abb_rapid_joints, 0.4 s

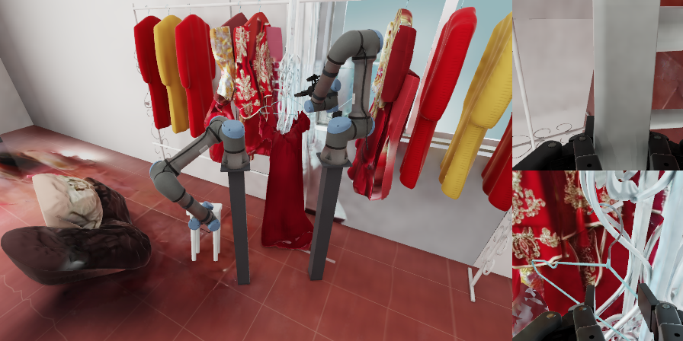R joints -71 -100 -143 40 109 -9, 510 -154 1281, 72 59 -36, 63 -77 1, 39. L joints 28 -206 -94 -14 38 234, 236 564 496, 90 -1 -44, -44 6 -90, 37. Camera -1251 210 1756, 85 -3 -52, -5 -100 -2
T_ROB_R: MoveAbsJ [-70.8,-99.5,-142.8,40.1,108.7,-8.6], vmax, fine, tool0;
T_ROB_R: g_MoveTo 39.2;
T_ROB_L: MoveAbsJ [28.2,-206.5,-93.9,-14.5,38.3,233.8], vmax, fine, tool0;
T_ROB_L: g_MoveTo 36.6;

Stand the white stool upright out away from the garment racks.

T_ROB_R: g_MoveTo 39.0;
T_ROB_L: MoveAbsJ [41.9,-211.7,-81.0,-50.2,42.9,257.8], vmax, fine, tool0;
T_ROB_L: g_MoveTo 0.0;
